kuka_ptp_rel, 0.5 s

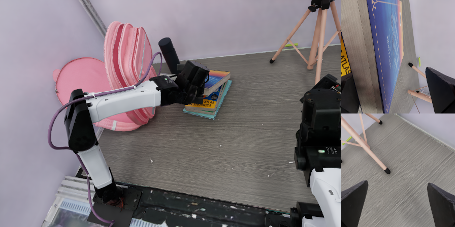R joints 3 43 27 1 36 29, 290 -375 192, 81 -54 -23, -59 -74 -33, 86. L joints -47 109 85 -25 -49 -113, 424 15 162, 83 21 -51, 55 -19 82, 81. Camera -114 -197 702, 53 41 -74, 24 -91 -33

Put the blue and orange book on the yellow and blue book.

L: PTP_REL {A1 -1.60, A2 -0.93, A3 -9.42, A4 5.10, A5 -1.13, A6 3.21}
L: GRIP(81.6)
